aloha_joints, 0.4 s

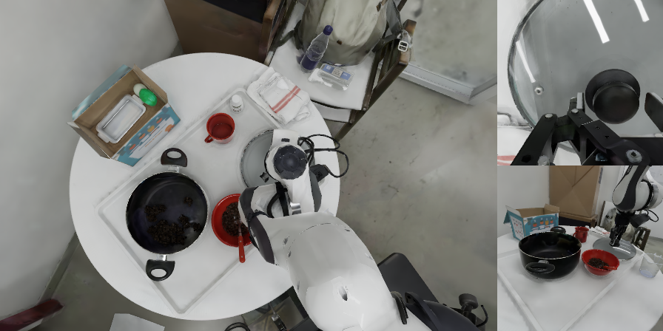R joints 0 46 -14 -114 13 168 -28, 602 -171 66, 12 -12 -98, -11 98 -14, 66. Camera 508 5 981, 15 -10 -98, -56 -83 0
[0.006, 0.805, -0.245, -1.982, 0.231, 2.924, -0.492, 0.75]

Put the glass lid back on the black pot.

[0.006, 0.805, -0.245, -1.984, 0.231, 2.927, -0.493, 0.29]
